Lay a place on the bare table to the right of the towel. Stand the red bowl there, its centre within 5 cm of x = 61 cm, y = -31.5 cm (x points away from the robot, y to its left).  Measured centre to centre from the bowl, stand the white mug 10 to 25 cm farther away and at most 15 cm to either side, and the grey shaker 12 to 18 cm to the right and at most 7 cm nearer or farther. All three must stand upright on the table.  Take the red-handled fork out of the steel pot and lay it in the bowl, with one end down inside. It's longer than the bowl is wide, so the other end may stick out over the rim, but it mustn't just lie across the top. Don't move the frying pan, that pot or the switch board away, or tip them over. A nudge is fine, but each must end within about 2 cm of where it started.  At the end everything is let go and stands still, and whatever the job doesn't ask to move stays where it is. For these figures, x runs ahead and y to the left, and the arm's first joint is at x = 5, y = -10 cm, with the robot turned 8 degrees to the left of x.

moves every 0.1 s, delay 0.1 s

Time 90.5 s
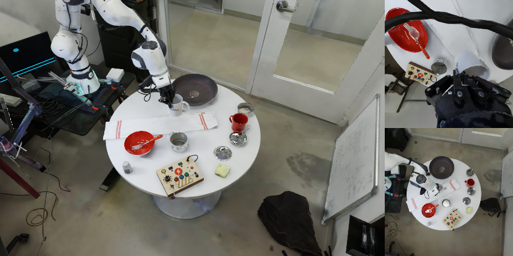C550 R468717473522597488549500587008e371597540

R503502499
R503502499
R502502498
R502502498
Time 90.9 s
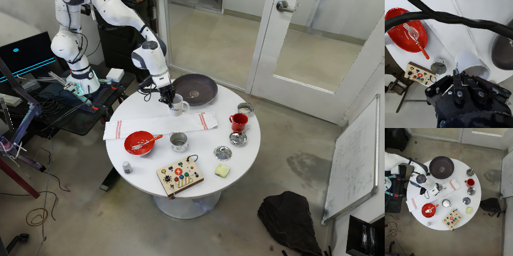C550 R468717474522597488549500587008e371597540

R502502497
R502502497
R502501497
R502501497
R502501497
R502500497
R502500497
R502500498
R502500499
hold
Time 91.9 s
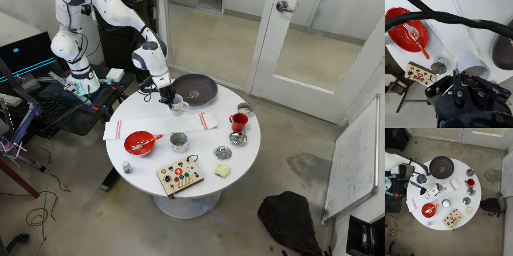C550 R468718473522597488549500587008e372597540

hold
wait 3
R497497489
R494494479
R491492467
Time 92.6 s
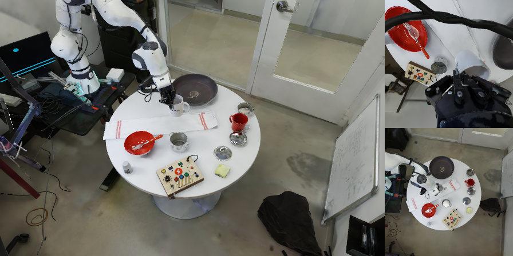C550 R468717472522597487550500587008e372598540

R489490459500498500492
R489492462500496501492
R489494462501495501492
R490495463502494501492
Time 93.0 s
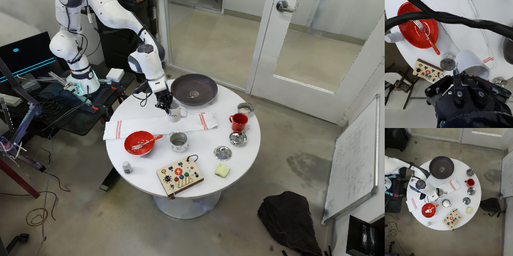C550 R465715459523596485551501586008e371598536

R493497469503495501492
R493498467503494501492
R493500465503493500492
R495501470503493500492
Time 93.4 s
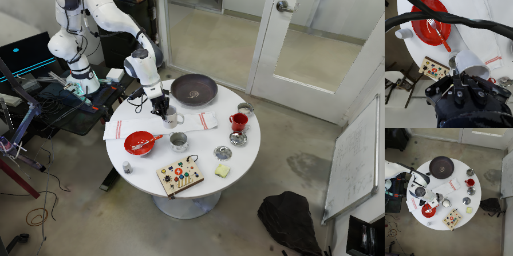C550 R461713447523596485550502587008e371600531

R494502467503493500492
R494502465503493500492
R497502471502493500492
R496503468502493500492
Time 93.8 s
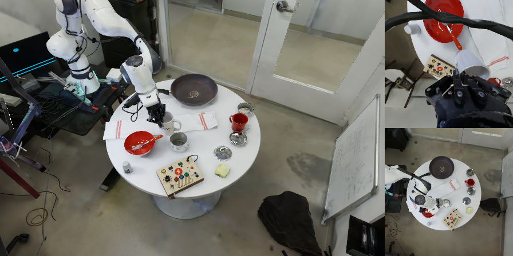C550 R458713435523596486547502588008e372603525

R496504466503492500492
R498504472503493500492
R498511471503493500492
R499518472502493500492
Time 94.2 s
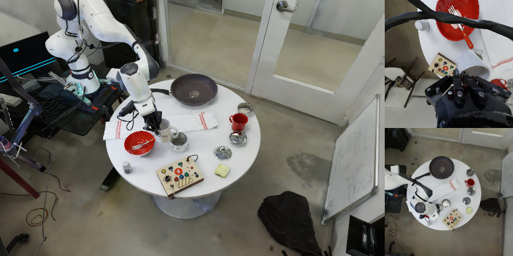C550 R455714424523597487544502590008e373606519

R501527479502493499492
R503534485502494499492
R505535493502495499492
R506534496502496499492
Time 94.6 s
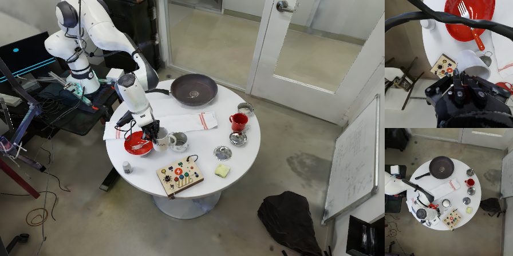C550 R452722417522597489541501591008e375612513

R508532498501496499492
R507531498500496498492
R507531497500496498492
R505529497500496498492
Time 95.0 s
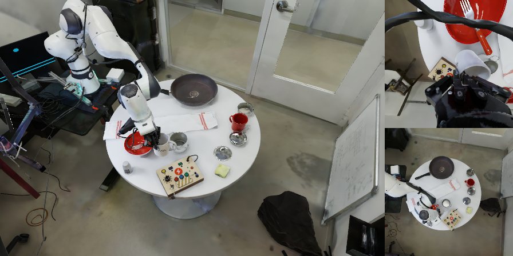C550 R453733417522597490541500591008e378618510

R505521497500497498492
R505517497499497498492
R506514498499497498492
R506513499500497498492
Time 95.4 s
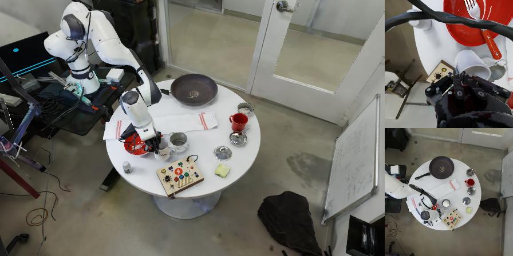C550 R453740416522597490541500591008e380622508

R505509499500496498492
R505508499500496498492
R504507498500497498492
R504507499500497498492
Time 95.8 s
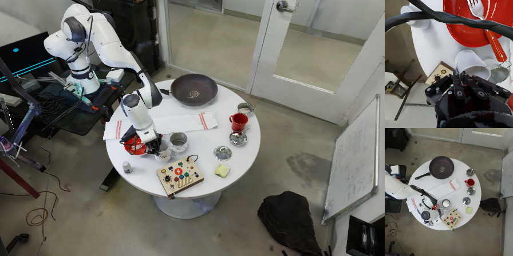C550 R453744416522597490540500591008e380624507

R504508499500497498492
R504509500499497498492
R505508500499496499492
R505506500500496499492
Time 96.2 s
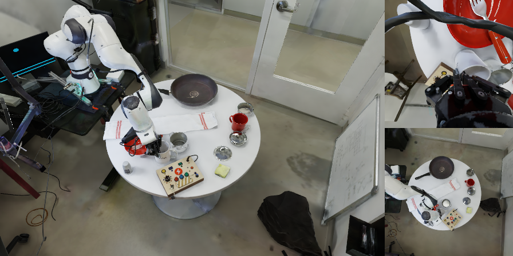C550 R453746415522597490541500591008e381626506

R505503500500496499492
R504503501500497499530
R503503502500497499530
R502503502500497499529
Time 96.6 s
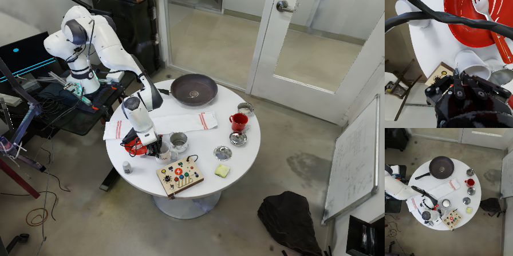C550 R453746415523597490540500591013e381626506

R501504503501497499520
R500504503501497499510
R500504503
R500503502
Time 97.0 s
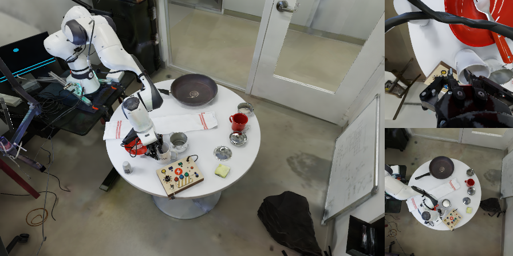C550 R454747415524597490539500592038e381627506

R500501501
hold
hold
hold
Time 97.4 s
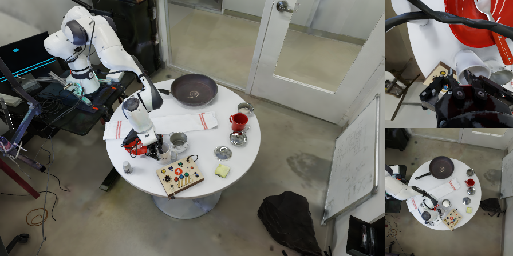C550 R454747415524597491538500593038e381627506

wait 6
R498490501
R497480502
R494459503500500501505
R490441505500500501505
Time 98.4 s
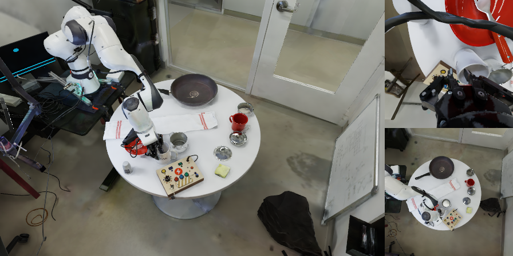C550 R455745415525596491538499593038e380626506

R486427507500500502529
R482422510500501502525
R480433514500502503540
R480447515500503503533
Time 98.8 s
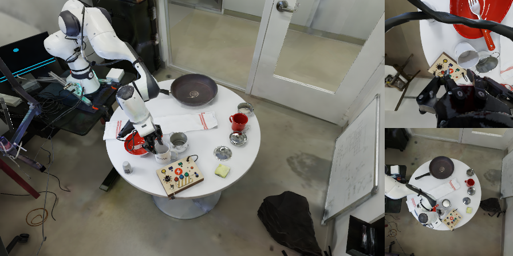C550 R455726413527596491536498593059e376617509

R482470515500503504524
R484487513500503504514
R486498511500503504505
R488502509500503504500
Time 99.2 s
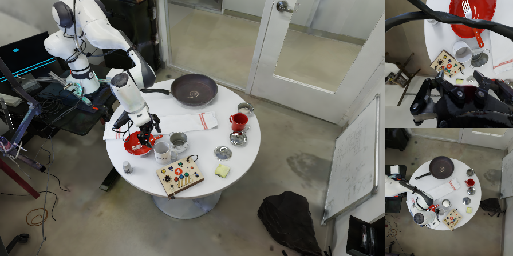C550 R453715415528596492535498594088e373610512

R489501508499503504500
R490499507499503504500
R492498506499503503500
R495497504
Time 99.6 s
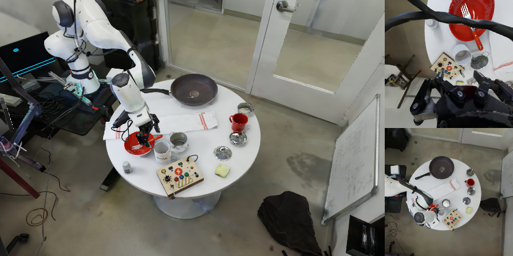C550 R451716416525597492536499593088e373610513

R497497501
R498499499
R500500498
R501501498
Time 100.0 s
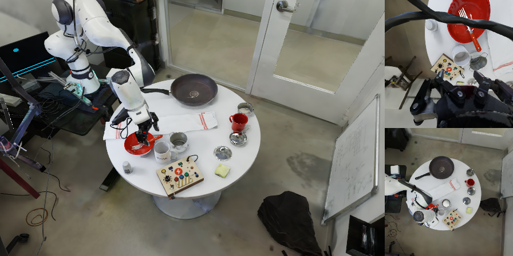C550 R450715418524597491538499593088e372608514

R502501498
R502501498
R502501499
R502501499
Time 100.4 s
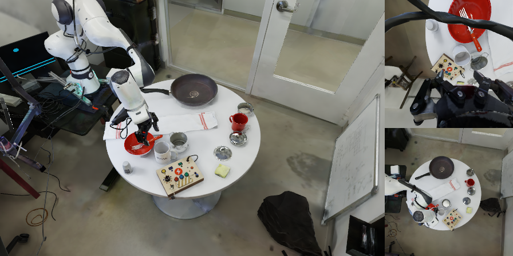C550 R450715417524597491538500592088e372608514

R502501499
R501501499
R501501499
R501501499
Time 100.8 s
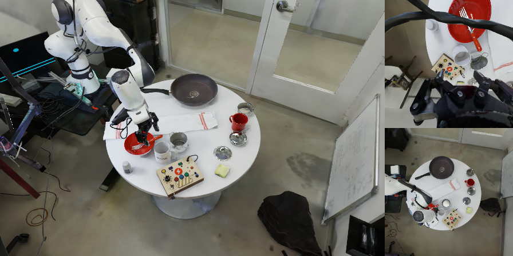C550 R450715417524597491538500592088e372608514

R501501499
R501501499
R501501499
R501501499
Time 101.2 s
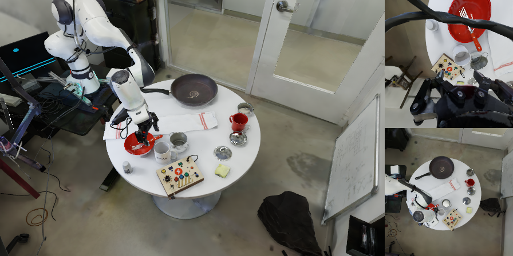C550 R450715417524597491538500592088e372608514

R501501499
R501501499
R501501499
R501501499
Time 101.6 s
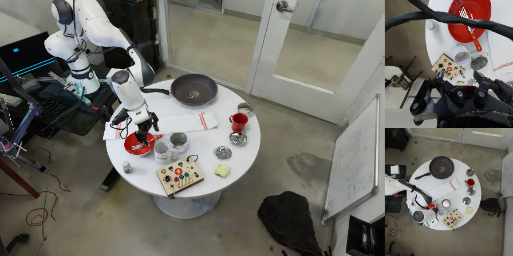C550 R450715417524597491538500592088e372608514

done
